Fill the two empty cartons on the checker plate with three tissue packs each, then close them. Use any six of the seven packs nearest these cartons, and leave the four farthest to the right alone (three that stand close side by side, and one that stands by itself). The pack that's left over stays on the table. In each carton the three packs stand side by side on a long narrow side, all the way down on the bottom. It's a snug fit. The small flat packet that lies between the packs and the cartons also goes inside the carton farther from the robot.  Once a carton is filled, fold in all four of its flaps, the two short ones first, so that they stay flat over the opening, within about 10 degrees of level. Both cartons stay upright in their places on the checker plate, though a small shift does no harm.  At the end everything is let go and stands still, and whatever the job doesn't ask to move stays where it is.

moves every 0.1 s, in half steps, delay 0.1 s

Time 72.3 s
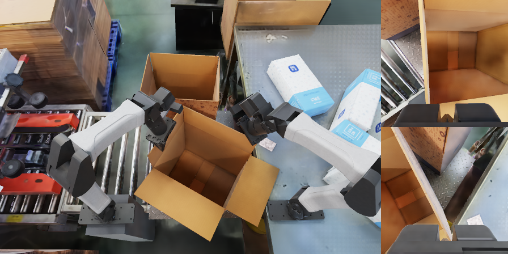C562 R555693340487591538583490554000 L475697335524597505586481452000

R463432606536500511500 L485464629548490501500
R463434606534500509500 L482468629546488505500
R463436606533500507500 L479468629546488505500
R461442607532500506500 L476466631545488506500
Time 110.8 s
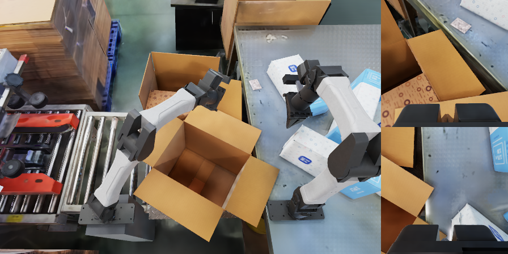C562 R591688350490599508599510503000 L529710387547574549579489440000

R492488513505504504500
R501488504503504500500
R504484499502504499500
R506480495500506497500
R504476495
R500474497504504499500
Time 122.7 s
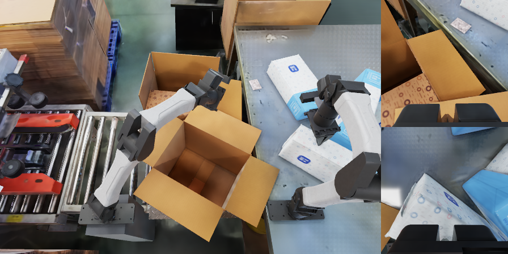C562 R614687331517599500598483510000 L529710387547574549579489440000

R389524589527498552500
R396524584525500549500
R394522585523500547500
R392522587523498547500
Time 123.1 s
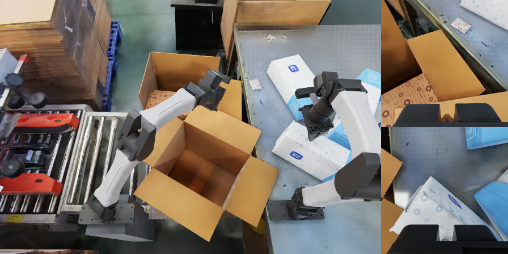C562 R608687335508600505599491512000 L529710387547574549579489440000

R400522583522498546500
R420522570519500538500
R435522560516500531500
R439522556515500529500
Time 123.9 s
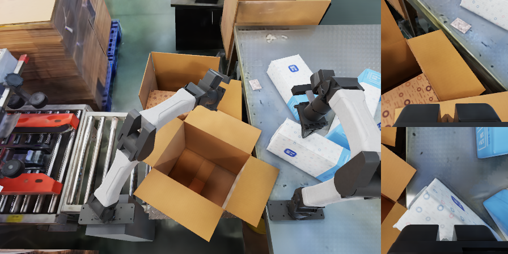C562 R603687338501600508599498513000 L529710387547574549579490440000

R465518534506502515500
R464518535506502515500
R464518535506502515500
R464518535506502515500
R464518535506502515500
R464518535506502515500
R464518535506502515500
R464518535506502515500
R464518535506502515500
R464518535506502515500
R464518535506502515500
R464518535506502515500
R464518535506502515500
R464518535506502515500
R500500500500500500500
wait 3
R493486500500498500500 L524492495506514498500
R488472501499496498500 L546486488510528497500
R490462500 L564478482516540495500
R492452499 L581470478520548493500
R507454492497504502500 L593476470522554493500
R519460486495508506500 L597482466522556493500
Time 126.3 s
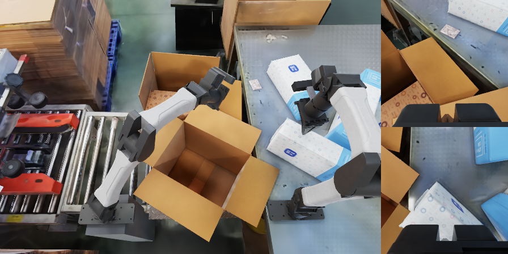C562 R602683340501599512599498514000 L534705386554570547571493430000

R539468485494514512500 L596494468522556493500
R556474485496518515500 L593504470524556495500
R569478485500518520500 L588512471524554495500
R575482483505518524500 L587512469525554493500
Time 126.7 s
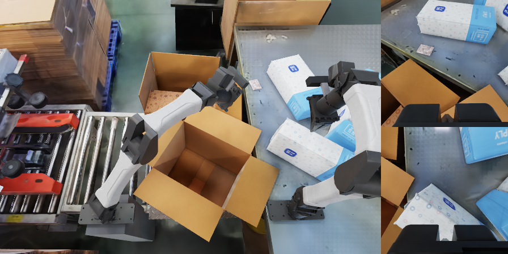C562 R609680341496599514600503504000 L545697381567563540552500414000

R549484485503510518500 L569518475518540494500
R547484482506508518500 L570512477520540493500
R550484480510508520500 L572508476521540491500
R547484479509510518500 L568510481520536493500
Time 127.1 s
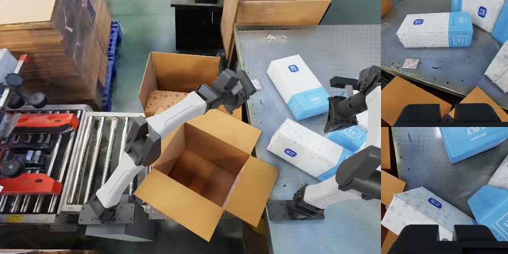C562 R620679339489597520599513493000 L552695377574558533535507407000

R558486471510514517500 L571510474521536491500
R556486468514514519500 L573510470521538491500
R544486472513510518500 L564516472518534491500
R549488463515514516500 L567514472520534490500
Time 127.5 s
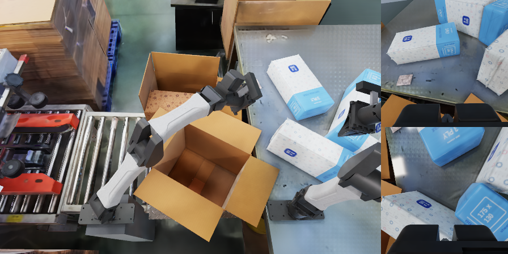C562 R634679334484594531595523480000 L560691374581552526521516403000

R550488460518514517500 L567512469520534490500
R536488465516512515500 L561516474518530491500
R541492454517514512500 L564514472520532490500
R538492451520516513500 L564512469522532489500
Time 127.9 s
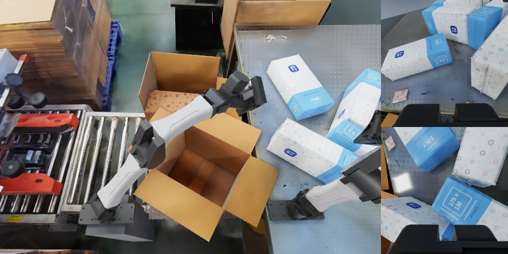C562 R644679328484589543591530472000 L565689370586548520510523403000

R527494459515512514500 L559514475518528491500
R527502449516516515500 L561510471520530490500
R526508445519516516500 L564506469523530487500
R513506455516512515500 L555514471517526490500
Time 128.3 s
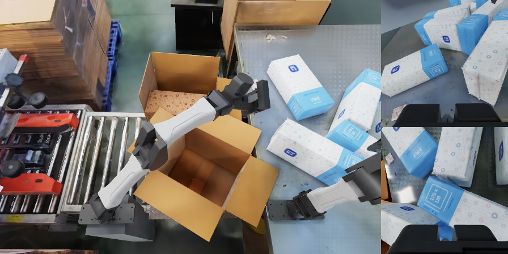C562 R652679321488583555587536465000 L570685368589542515501531405000

R516510445517516512500 L559510468520526487500
R515514444520518513500 L563506467522528486500
R506512455517514512500 L558510474520524487500
R508526454517516510500 L561520471520524487500
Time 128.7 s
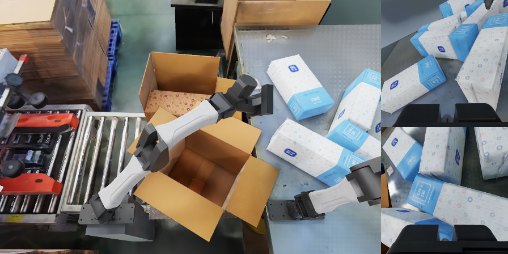C562 R657681312493577563581541458000 L575682364592537511495538408000

R501534464518514507500 L561530468519524488500
R502538466516514505500 L561534468518522487500
R504534482510508500500 L552548473513518490500
R503526500506500495500 L543558480508512494500
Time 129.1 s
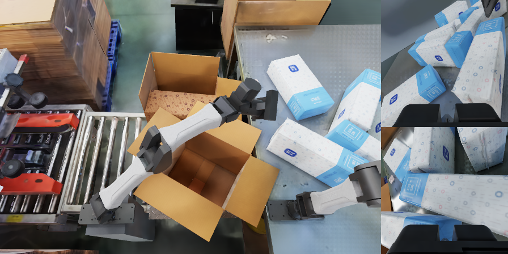C562 R657687305497571570573550453000 L581681361595531506490547412000

R496524511502496496500 L534568485505510496500
R494518512499496496500 L528580487501508502500
R494512512499496496500 L526584485500508503500
R496508511498496494500 L526576485500508503500
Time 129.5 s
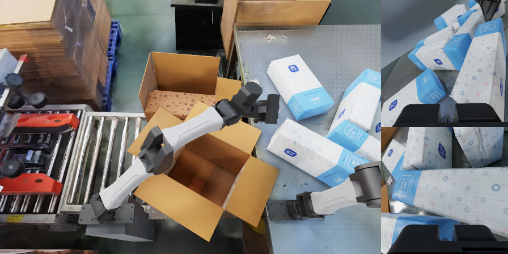C562 R657693306496570571573550455000 L582683361595529506490548413000

R494506509498496494500 L526576485500506503500
R493504510 L525580483500506503500
R493502510 L525584483498506504500
R493494508 L522580483498506504500
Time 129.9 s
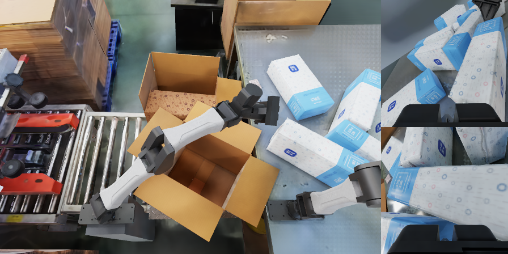C562 R656696307495570571575550456000 L583686360596529505490548413000

R495490506 L520568487500506503500
R495486504 L519562488
R494486505 L519558488
R491488504 L519560488
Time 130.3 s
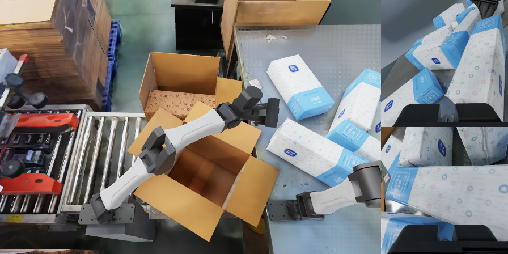C562 R656696307496570571576549456000 L584687360596529505490548413000

R491488504 L518562487498504504500
R492490503 L513558488498504504500
R493494500 L507546490499504506500
R496498498 L504520495
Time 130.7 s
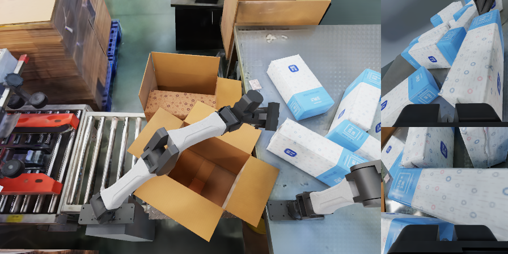C562 R656695308497570571576547456000 L585694358595530504488547413000

R496500498 L501492502
L501480504
L500480503
L500480503
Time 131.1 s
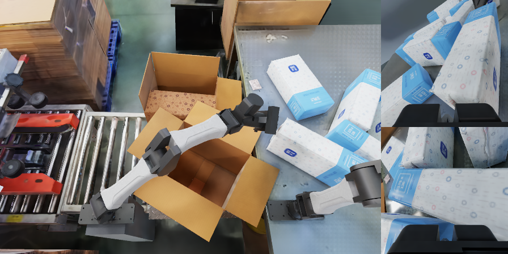C562 R656694308497570571576548456000 L586697358595532502486547413000

L500480503
L500482503
L501482504
L500482503
L501482502
L500486500
L500486500
L500490500
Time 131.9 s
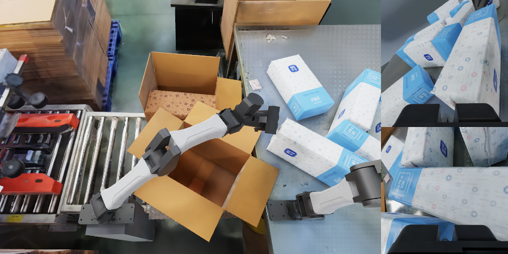C562 R656695307497571571576548455000 L586696358595531503487548413000

L500490500
L500492500
L498494501
hold
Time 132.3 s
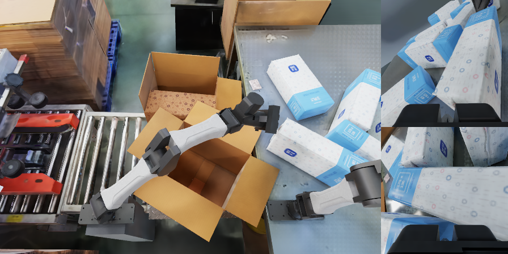C562 R656695307497571570576548455000 L586695358595530503487548413000

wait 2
R488500507498500501500 L512498489497502500500
R472502513496500501500 L526498478494502499500
R462500516498500507500 L529498465493508498500
R458498514501502512500 L530526447488512501500
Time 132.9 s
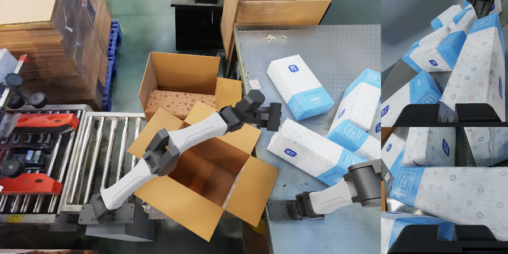C562 R653694309496572569577547456000 L588684358597523503490553416000

R460498513504504519500 L526570432482516509500
R454496515507504525500 L525578431480518510500
R446492515506504528500 L520572434480518510500
R435486514507506532500 L516566438480518510500
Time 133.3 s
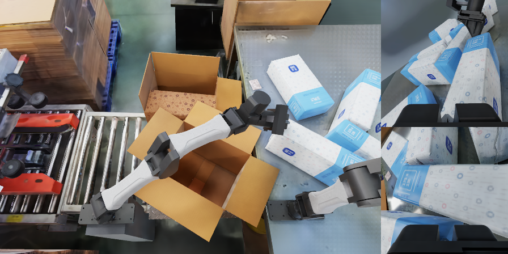C562 R651694310495572569575548455000 L592682349597521494484551415000

R430482503503508533500 L502554446477516513500
R428478492499510531500 L491544449472516513500
R433474481492512526500 L481528454469514516500
R438476472490514523500 L472510456469512516500
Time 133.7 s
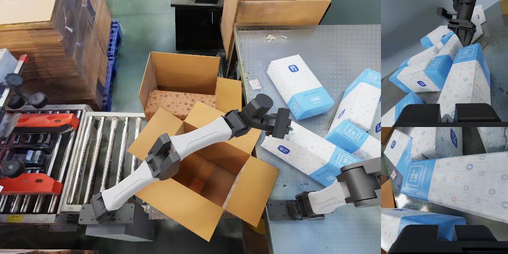C562 R646692309490573568571553454000 L593684343597522486477546414000

R451468485494512515500 L474476469477508510500
R460460500500512507500 L477452480484506502500
R456456518506510505500 L468450497482502503500
R450452530511508504500 L458452507480498507500
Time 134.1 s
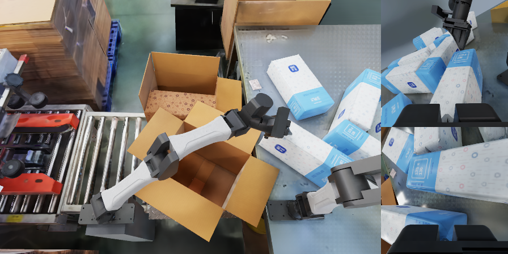C562 R641687307493576565569551449000 L591682339595523479472539412000

R441452542514502502500 L443452523478494511500
R445456547516498498500 L431452538477490513500
R441470552516492501500 L421466548474488515500
R435484554516486508500 L416482548470486520500
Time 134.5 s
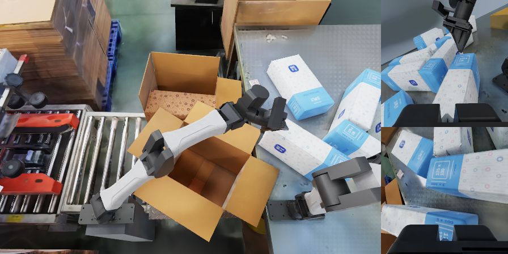C562 R633680312495574567573549451000 L585676343595523479472532409000

R431496558518478514500 L413506548467484525500
R433498561520472517500 L413526544463484528500
R457498545517482512500 L434534525468488524500
R460496550520478513500 L431532525470488523500
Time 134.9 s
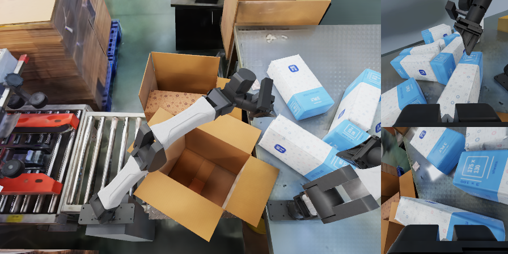C562 R621678320480569569577555467000 L573672354595528485479520404000

R458496554522474513500 L428526527470486523500
R463496551521476511500 L436518521474488519500
R461496555522474513500 L427512533473484518500
R459498559525470516500 L420512540473480518500
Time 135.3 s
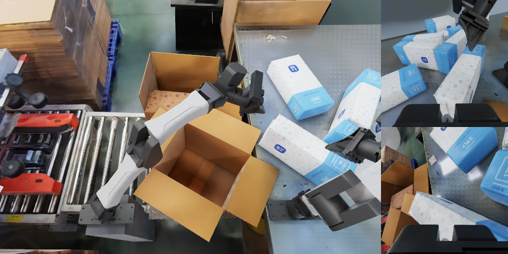C562 R614677325469564570578559480000 L566674358594533488483512402000

R469500551521476514500 L435512527476484515500
R465502554524474515500 L432514529476482515500
R462500559527470512500 L427516530476482515500
R448498567531460514500 L419518536475480517500
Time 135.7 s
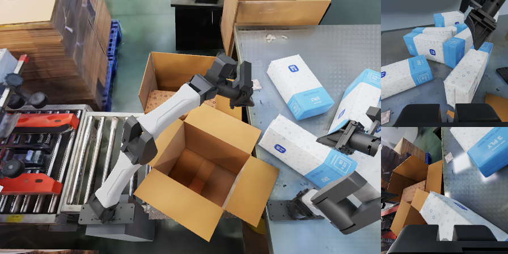C562 R606677332452556568577564501000 L556674366593536493491505401000

R446496571534458515500 L413516544475476517500
R449496571535460513500 L412514546475476517500
R449496571538460511500 L413514541476476515500
R448496570539460508500 L416514538477476513500
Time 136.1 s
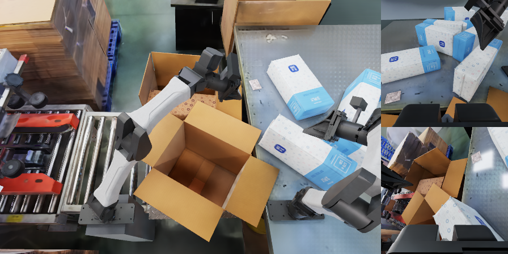C562 R597676341434545560570566528000 L545675375591541500501497400000

R448498570539458508500 L419508536478476511500
R446500568540458507500 L418506537480476510500
R448500570544458505500 L419508539480476510500
R447498573548460501500 L419520539480474513500
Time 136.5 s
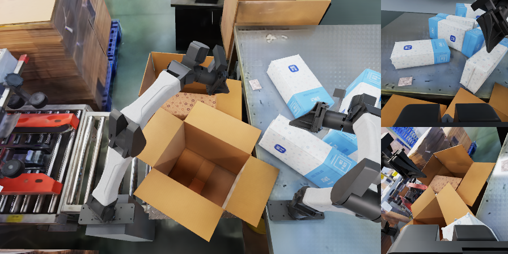C562 R588677347422537550560564548000 L536674382590542506510493401000

R448498574553460497500 L420532540478474514500
R450502573552462496500 L423536538480474513500
R453506571550464497500 L426540538480474513500
R459516561542470496500 L433546534480476513500
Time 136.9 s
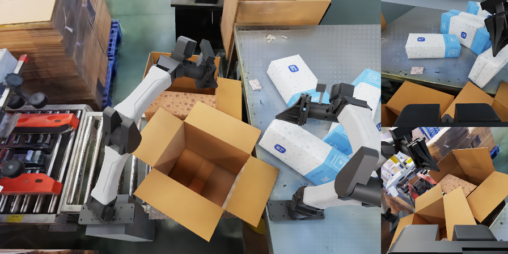C562 R578679355413530538549553569000 L526676389588545512519489403000

R464524552535476496500 L438548527480478513500
R475528529519484498500 L454556505475484514500
R486530511504492499500 L465564484469488516500
R487522490494494505500 L465564461463490518500
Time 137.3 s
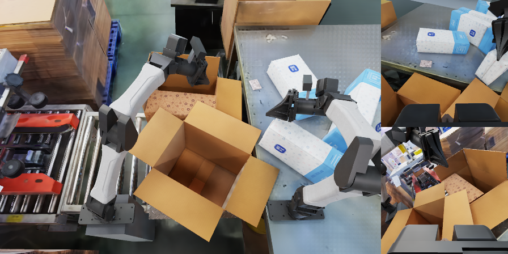C562 R572683359409529530540545579000 L518678393587548516526485405000

R485518474486496508500 L460560450457490520500
R477520453475496514500 L450550435454488522500
R469520436466494518500 L443532425453488523500
R464520422457492520500 L434530417451486525500
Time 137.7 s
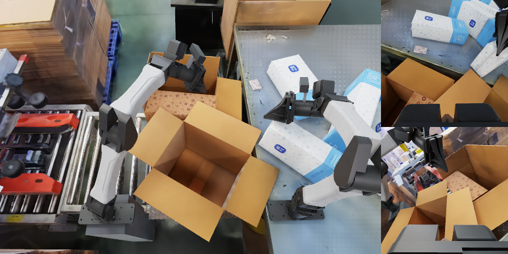C562 R570686355408529526538552576000 L515685386582556508529471409000

R460516420456492521500 L430528415449486526500
R459532413455490517500 L428544414446486528500
R459554406448488511500 L430558418446486531500
R469558423450492507500 L444552437455488527500
